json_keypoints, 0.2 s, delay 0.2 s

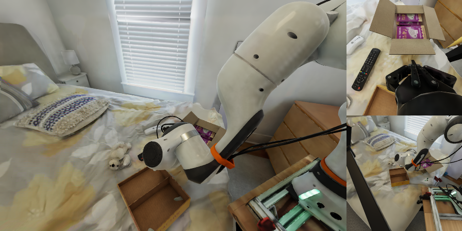R 374 373 84, 36 -56 -75, -85 -52 -1, 0. Camera 26 615 624, 74 -36 -56, -42 -91 4
{"arm": {"points": [331.2, 440.6, 173.4, 382.4, 378.6, 83.8, 365.3, 368.1, 83.5]}}

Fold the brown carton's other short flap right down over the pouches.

{"arm": {"points": [344.8, 423.9, 160.5, 395.3, 360.1, 71.7, 378.3, 349.7, 71.8]}}
